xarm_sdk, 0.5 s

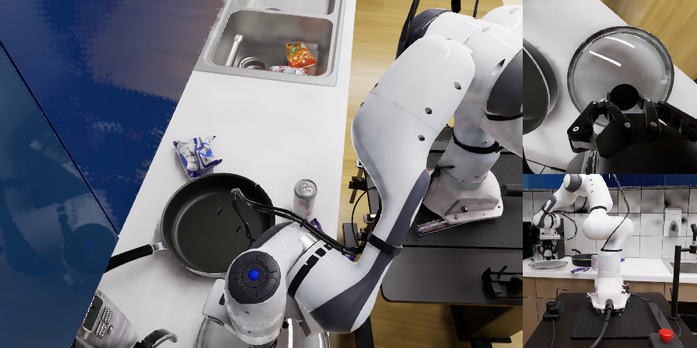R 499 438 65, -2 -1 -100, -43 90 0, 58. Camera 488 640 898, 2 -60 -80, -100 -4 0
arm.set_servo_cartesian([498.9, 438.4, 65.5, -179.9, -1.4, -154.3])
arm.set_gripper_position(568)

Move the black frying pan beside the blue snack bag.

arm.set_servo_cartesian([509.0, 445.4, 59.6, -179.9, -0.2, -154.9])
arm.set_gripper_position(849)
